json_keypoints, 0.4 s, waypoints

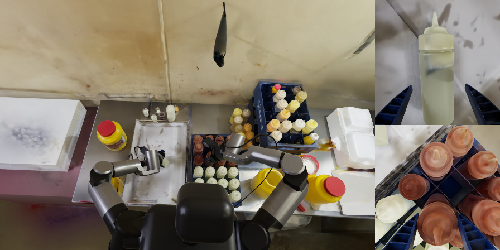R 410 -120 217, 22 25 -94, 76 -65 0, 55. L 426 207 70, 38 3 -92, 78 -54 31, 79. Camera 4 28 1359, 47 0 -88, 4 -100 2
{"right": {"points": [383.7, -150.0, 329.7, 381.6, -95.4, 216.5, 438.3, -144.3, 216.6]}, "left": {"points": [380.3, 203.3, 180.3, 465.2, 180.4, 84.7, 387.2, 234.1, 54.3]}}

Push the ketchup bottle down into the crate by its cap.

{"right": {"points": [381.1, -151.6, 270.1, 392.9, -110.6, 156.6, 419.1, -133.4, 156.5]}, "left": {"points": [390.3, 203.7, 152.4, 459.3, 191.7, 50.5, 413.1, 223.6, 32.5]}}
